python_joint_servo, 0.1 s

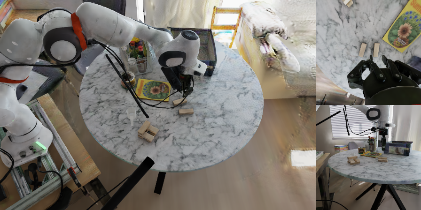R joints -14 43 -8 -83 7 127 -8, 679 -250 91, 0 -1 -100, 27 96 -1, 41. Camera 131 -729 942, 38 47 -80, 78 -63 0
arm.servo_j([-0.242, 0.744, -0.139, -1.454, 0.115, 2.224, -0.146])
arm.gripper.move(0.041)

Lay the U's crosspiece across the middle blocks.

arm.servo_j([-0.239, 0.794, -0.132, -1.408, 0.126, 2.220, -0.127])
